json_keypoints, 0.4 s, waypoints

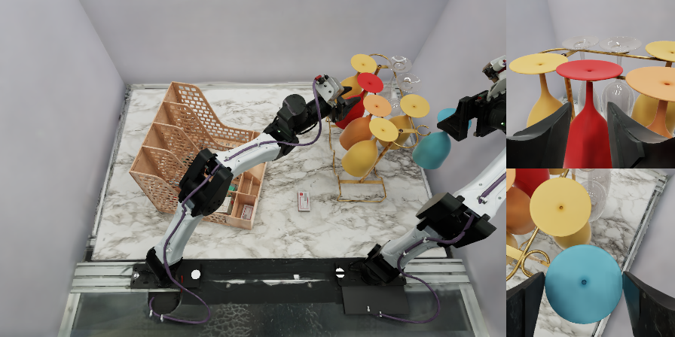R 297 -451 383, 78 33 -52, 43 -90 7, 75. L 419 -232 329, 43 -85 30, -88 -46 -6, 36. Camera -167 46 973, 48 0 -88, -1 -100 0
{"right": {"points": [203.3, -491.4, 445.6, 276.9, -408.4, 379.6, 317.9, -494.2, 386.1]}, "left": {"points": [368.3, -130.2, 292.7, 394.7, -245.4, 327.5, 444.1, -219.5, 331.1]}}

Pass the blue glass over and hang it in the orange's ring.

{"right": {"points": [196.3, -468.2, 444.0, 276.7, -398.0, 382.6, 301.9, -446.8, 384.5]}, "left": {"points": [368.3, -130.2, 292.9, 394.6, -245.5, 327.5, 444.2, -219.4, 331.1]}}
